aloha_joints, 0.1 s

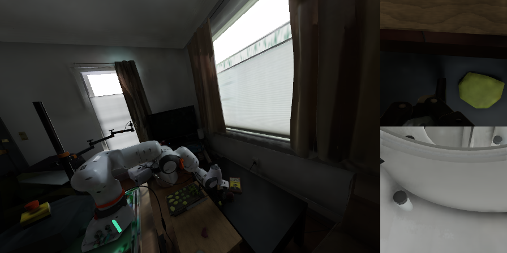R joints -2 89 5 -63 -8 152 1, 656 5 14, -1 -1 -100, -5 100 0, 61. Camera 255 -620 885, 37 90 -22, 89 -41 -18
[-0.044, 1.550, 0.082, -1.108, -0.140, 2.654, 0.025, 0.72]

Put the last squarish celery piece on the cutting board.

[-0.039, 1.570, 0.081, -1.071, -0.139, 2.638, 0.026, 0.71]
